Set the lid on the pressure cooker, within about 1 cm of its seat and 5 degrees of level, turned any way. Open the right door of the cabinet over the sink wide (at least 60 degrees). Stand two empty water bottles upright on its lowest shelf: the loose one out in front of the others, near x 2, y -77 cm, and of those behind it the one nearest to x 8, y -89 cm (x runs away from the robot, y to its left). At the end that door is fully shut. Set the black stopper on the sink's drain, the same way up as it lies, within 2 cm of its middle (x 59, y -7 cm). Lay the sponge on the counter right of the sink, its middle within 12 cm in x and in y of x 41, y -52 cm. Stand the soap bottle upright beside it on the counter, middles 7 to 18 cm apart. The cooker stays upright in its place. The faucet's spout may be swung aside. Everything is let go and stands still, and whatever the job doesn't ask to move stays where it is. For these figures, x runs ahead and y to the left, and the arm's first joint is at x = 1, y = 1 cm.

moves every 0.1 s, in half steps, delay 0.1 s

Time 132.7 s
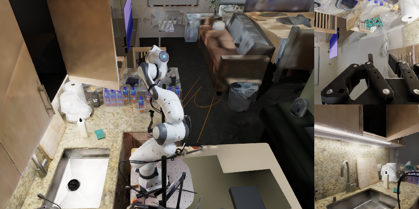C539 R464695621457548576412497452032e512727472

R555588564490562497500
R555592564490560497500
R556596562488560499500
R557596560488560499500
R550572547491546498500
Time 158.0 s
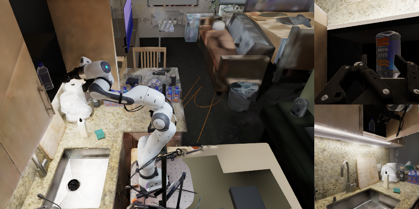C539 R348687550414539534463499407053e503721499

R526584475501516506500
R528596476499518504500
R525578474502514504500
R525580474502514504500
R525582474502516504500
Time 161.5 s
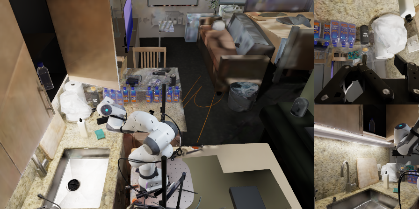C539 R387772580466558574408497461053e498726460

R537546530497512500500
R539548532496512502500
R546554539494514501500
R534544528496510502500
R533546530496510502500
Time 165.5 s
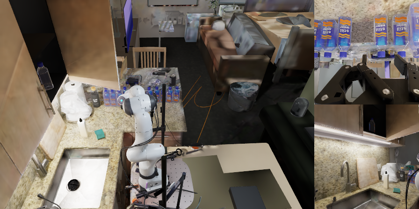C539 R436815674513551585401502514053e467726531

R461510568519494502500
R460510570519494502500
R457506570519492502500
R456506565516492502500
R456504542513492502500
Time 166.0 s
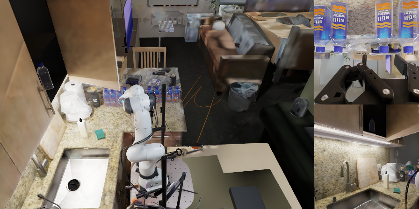C539 R437817688514542590401502515053e465733541

R455504534510492503500
R455500526510492503500
R456498522510492503500
R457498518510492503500
R458500513508492503500
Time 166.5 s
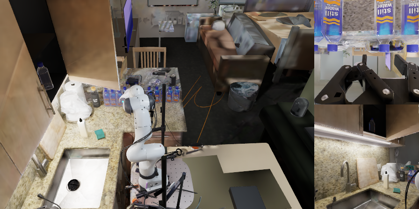C539 R436818696514537592401502515053e464738547

R457500510508492503500
R457498510508492503500
R458498509508492503500
R458498506506492502500
R458498499505492504500
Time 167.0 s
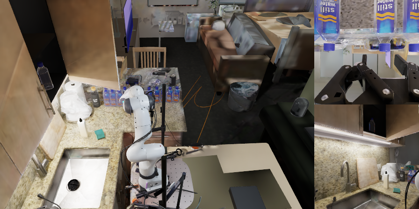C539 R436818701514535593401502515053e464741550

R458498493503492502500
R458496489503492502500
R458496486503492502500
R458496486503492502500
R464496488502494504500
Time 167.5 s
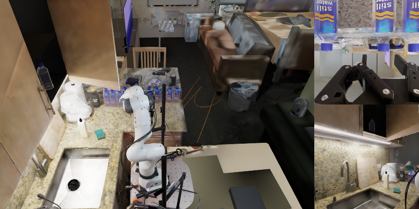C539 R435818702513534593401502513053e463742551

R477498488
R492498491
R503498492
R509498494
R509498494
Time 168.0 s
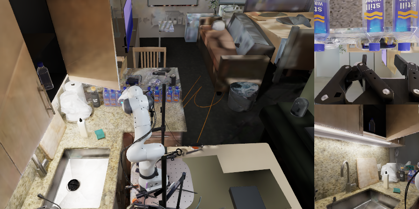C539 R430818701510533594401500511053e462742551

R512508521
R515518546498504499500
R516524569
R512532584498506499500
R506534579
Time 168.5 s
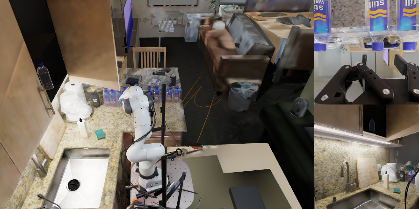C539 R433818704512532594401499513053e462744553

R501536576
R498530566
R498524559
R496518545
R494518541
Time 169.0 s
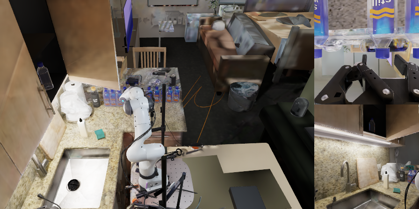C539 R434822713515531594401500516053e462753559

R494516535496496499500
R494518535496496499500
R495518534496494499500
R495520534494494498500
R496520532493494500500
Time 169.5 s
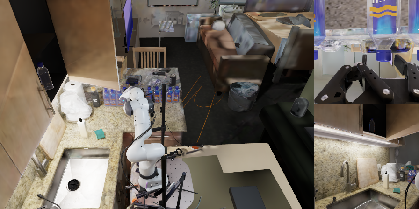C539 R435823717516530594401500516053e462757562

R495516526493496500500
R493514522494494501500
R491512516496494499500
R490512513496494499500
R492512511496494499460
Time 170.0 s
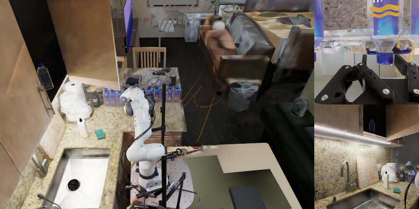C539 R435824719516531594401500516053e462760564

R492512511496494499460
R494510511496496499460
R498508509496498499460
R500504507498500499466
R500504503500500500470
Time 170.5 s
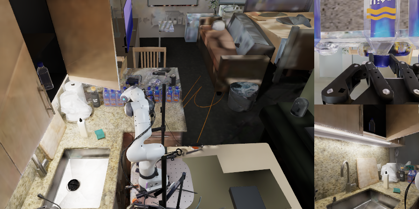C539 R434825721514533593401500514030e463762565

R500504500500500500471
R500504497500500500471
R500504497
R500504497
R500504497
R500502497
R500502497
R500502497
R500502497
R500502497
R500502497
R500502497
R501502496
R501502496
R507478490
R512452484
R534432461
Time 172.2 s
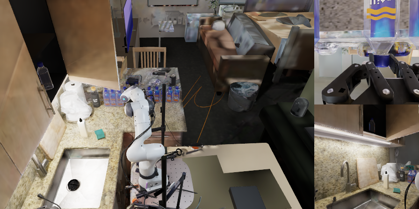C539 R434825721513533594401500514029e463761564

R555412436
R559406414
R554410398
R544418388
R529438404
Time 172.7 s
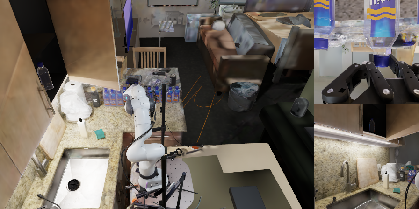C539 R441816714513533594401501514029e465750558

R513444402
R501446398
R494444391
R493446410
R489440407506504499490
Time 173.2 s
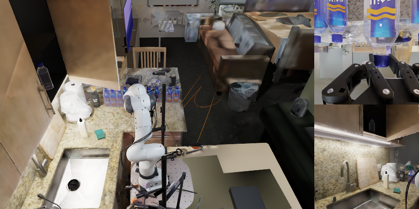C539 R443811699512536593401500513029e466737546

R488438406507504498490
R484436398507506498490
R487442413508506499490
R487440410508506499490
R489440407508506499490
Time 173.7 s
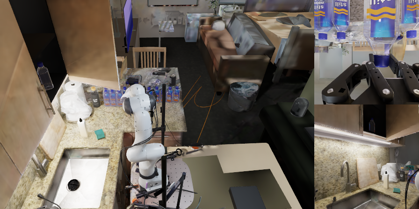C539 R440805684512536592401500513029e466728534

R488438399508506499490
R491442416508506499490
R489440412508506499490
R487438408507506498490
R485438399507506498490
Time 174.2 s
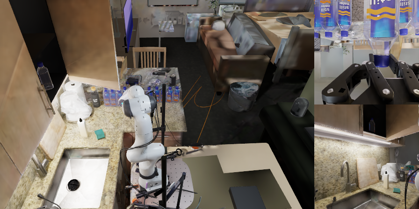C539 R438801671512536593401499514029e467722522

R488442416506504495490
R490440413508504493490
R490440410508504493490
R489438402508504493490
R489442417506504492490
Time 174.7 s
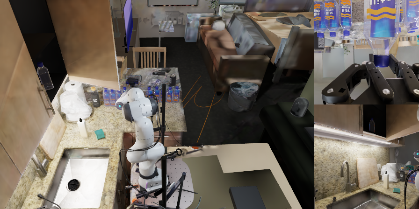C539 R435796656512536592401497514029e469717509

R486440415506502492490
R486438412506502492490
R481436406507502490490
R484442421509502492490
R481442418509500492490
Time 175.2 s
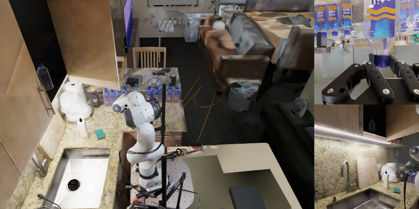C539 R430791642512536592401497514029e472716495

R481442416507498490490
R475438409506498492490
R482442424507498490490
R476440422507496490490
R474442421507496490490
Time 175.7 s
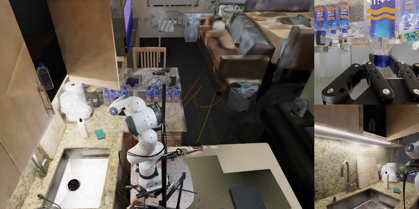C539 R425785629509536593401497511029e476716482

R467440413506494492490
R474446428506496492490e538518429
R471444426509494492490e543522430
R468444426509492492490
R463444420506490492490
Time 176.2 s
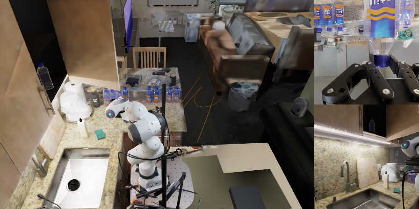C539 R418780617504535593400497505029e481718471

R474448435506494492490
R469446434506492492490
R464446431506490492490
R453444425506488492490
R462450437506490492490
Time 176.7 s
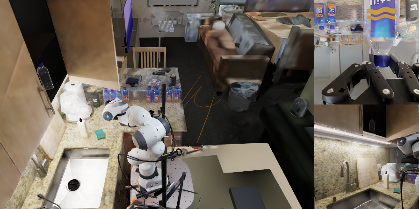C539 R410774605497535593400497498029e487722464

R460450437506488492490
R458450436506486492490
R447448430506484492490
R456452442506486492490
R453452440506486492490
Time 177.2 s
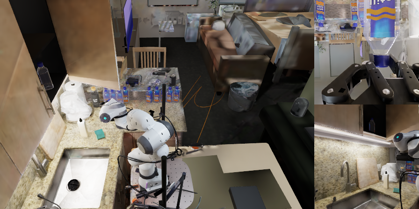C539 R400769595488535593401497488029e493724459

R451450438506484492490
R444446431506482492490
R455450444506486495490
R453444442506484495490
R452438441506482495490
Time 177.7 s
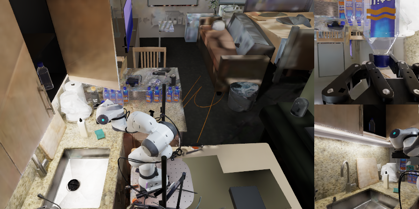C539 R391764584478535591403497478029e498726458

R442430434505478494490
R451436446506480495490
R441420436506474495490
R431404426506468495490
R423382413505458496490
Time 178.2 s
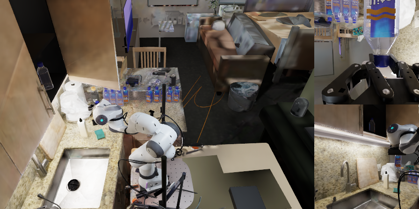C539 R382756574467534588406497466029e503728459

R421366409505454496490
R429356412505450496490
R436350415505448496490
R444344421506446495490
R449340424506444495490
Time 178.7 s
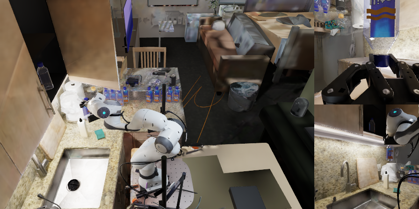C539 R369735558443534575419497441029e512729468

R454336428505444496490
R459334432505442496490
R463334432506444495490
R465334434506444495490
R466334432506444495490
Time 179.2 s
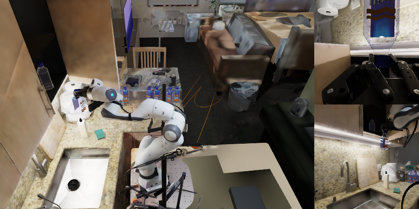C539 R362708546421532551445496417029e519729489

R464332431508442496490
R461330431508442496490
R463328430508444496490
R471370448508460496490e431476556
R474366445508460496490
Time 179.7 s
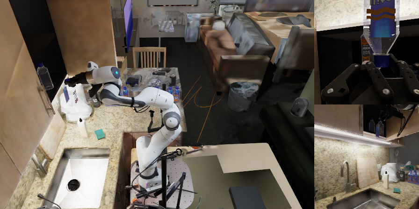C539 R357683536408532522476496403029e514728510

R473360442510458497490
R474352438510456497490
R474350438508456499490
R483386452509468502490
R491420466509480502490
